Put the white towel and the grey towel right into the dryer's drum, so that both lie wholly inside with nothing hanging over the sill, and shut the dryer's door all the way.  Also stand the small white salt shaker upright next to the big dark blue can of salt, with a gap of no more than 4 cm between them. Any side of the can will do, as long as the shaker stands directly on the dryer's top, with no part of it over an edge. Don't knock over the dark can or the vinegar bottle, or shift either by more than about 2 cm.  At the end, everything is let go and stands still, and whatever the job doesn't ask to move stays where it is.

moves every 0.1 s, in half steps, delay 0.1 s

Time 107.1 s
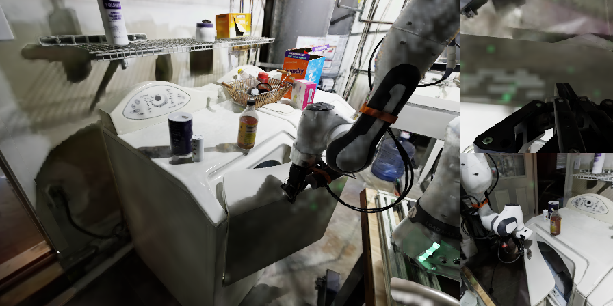C532 R560637396499600503418500443000e621480368

R453512557500478500500
R453512549500480500500
R454512545500480500500
R456512540498482499500
R457512536498484499500
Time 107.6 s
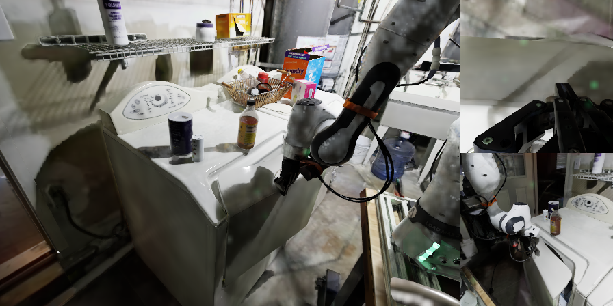C532 R555637404498600503426501433000e618482371

R460512530498486499500
R461512529499488502500
R462512525499488502500
R464512523499490502500
R464512523498490499500
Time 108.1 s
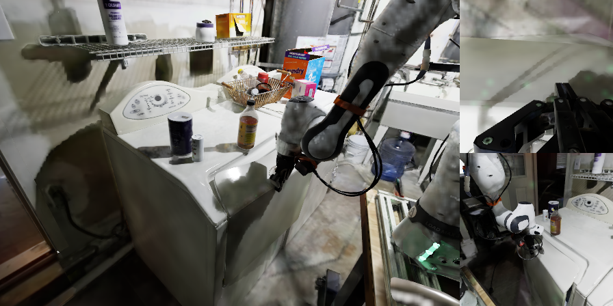C532 R552637409498600503432501427000e616483373

R463512521498490499500
R463512523498490501500
R463512523499490502500
R466512518499494502500
R466512518499494502500
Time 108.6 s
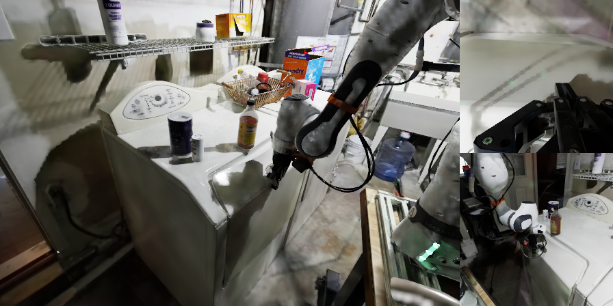C532 R549637411498600503436501423000e615484375

R466512518499492502500
R469512514499494502500
R467512516499494502500
R467512516500494500500
R469512514
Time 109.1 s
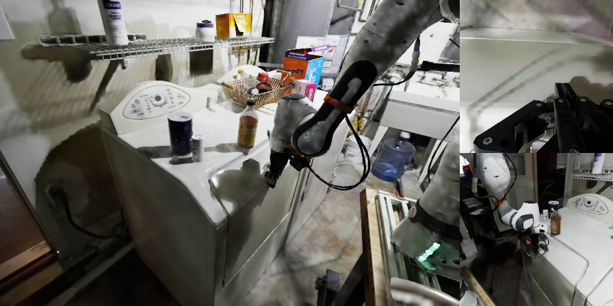C532 R547637413498600503438501421000e614485376

R472512511
R472512511
R472510511
R472510511
R474510511
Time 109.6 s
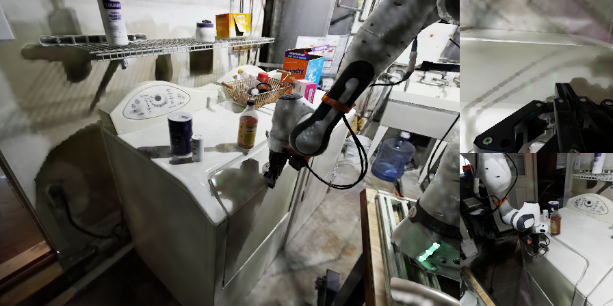C532 R547638413500600502439501421000e613486376

R475506514
R475502514
R477500516503498505500
R477500516503498505500
R495494503503498505500
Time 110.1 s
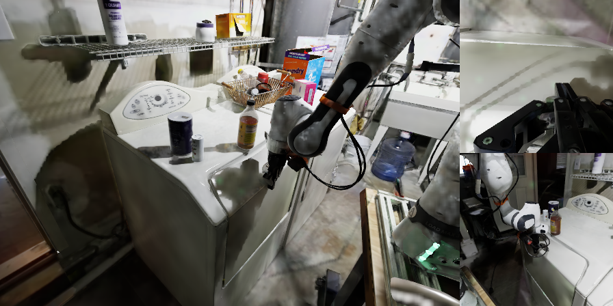C532 R547639413500600501439501420000e613486377

R511490489503498505500
R535464472503498505514
R557438453503498505512
R563398453503500505535
R562366457501500502526
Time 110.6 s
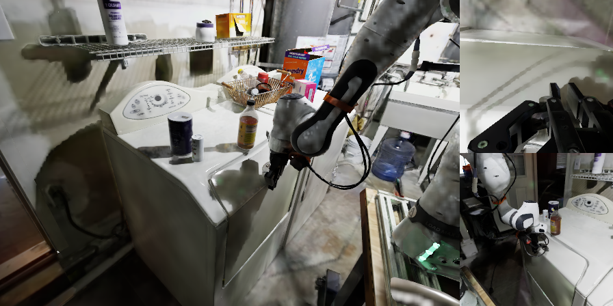C532 R549634410498600502440501420013e618483373

R556348464499502502540
R550342468500502500540
R545362471500500500540
R543384471500500500539
R539422473499500502535
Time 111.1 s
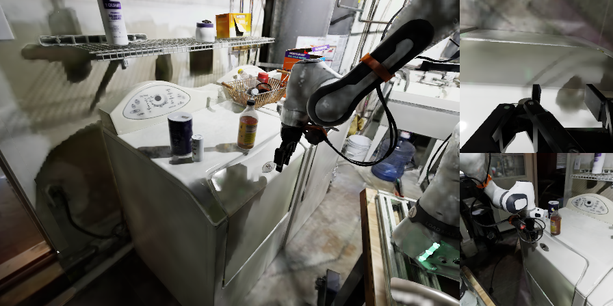C532 R552607408498600503440501420057e637476360

R534452474498502501526
R530480475498502499517
R525496478498502499508
R522504479
R520508481
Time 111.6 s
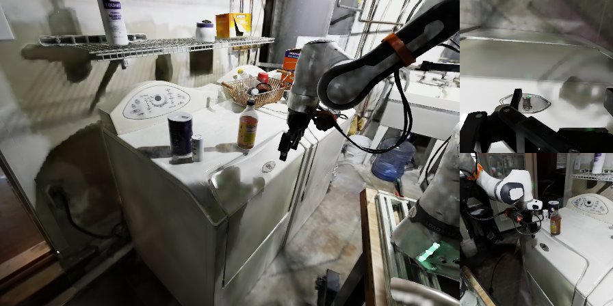C532 R554600407497600503440501420083e645475355

R520506481
R519506483
R515504483
R510500488
R504498493
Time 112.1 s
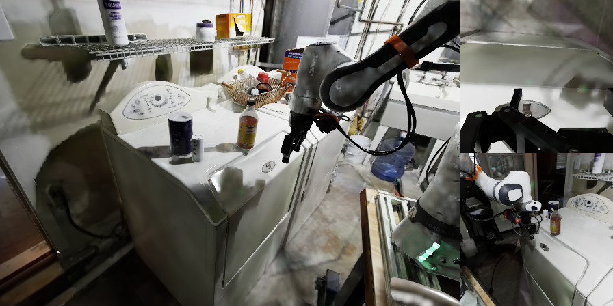C532 R556601405498600502440501420083e646475354

hold
hold
hold
hold
hold
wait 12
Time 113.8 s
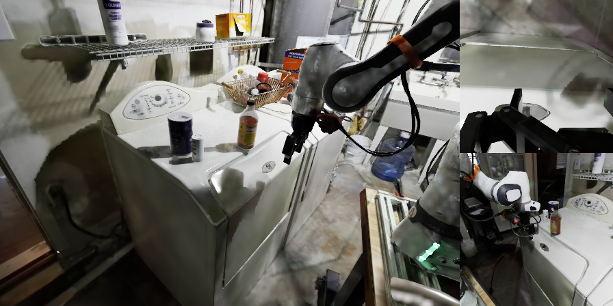C532 R557601405498600502440500420083e647475354

hold
hold
hold
hold
hold
hold
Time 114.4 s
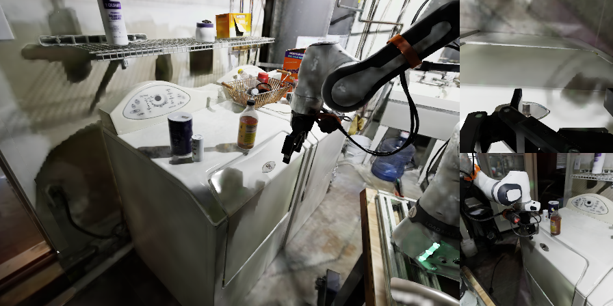C532 R556601405497600502440500420083e647475354

hold
hold
hold
hold
hold
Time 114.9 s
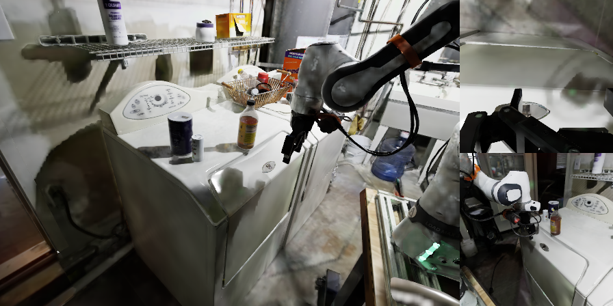C532 R556601405498600502440500420083e647475354

hold
hold
hold
hold
hold
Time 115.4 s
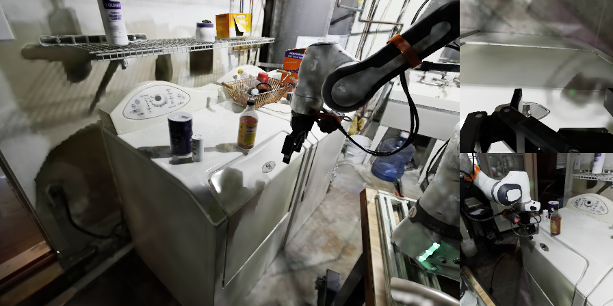C532 R556601405498600502440500420083e647475354

done
